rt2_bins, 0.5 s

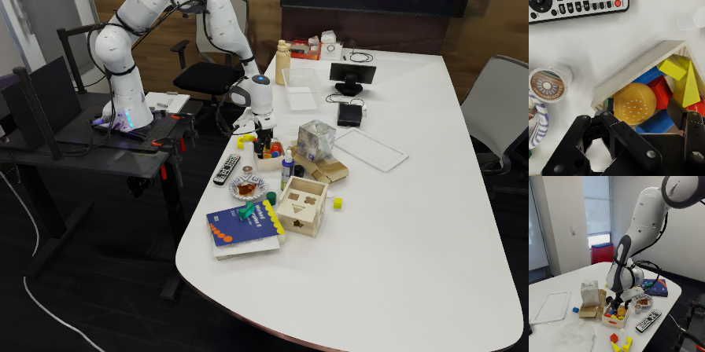R 552 28 63, 3 2 -100, 28 96 3, 71. Camera 752 -1228 955, -12 77 -63, 99 16 0

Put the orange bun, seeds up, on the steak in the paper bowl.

0 128 127 122 129 128 128 48
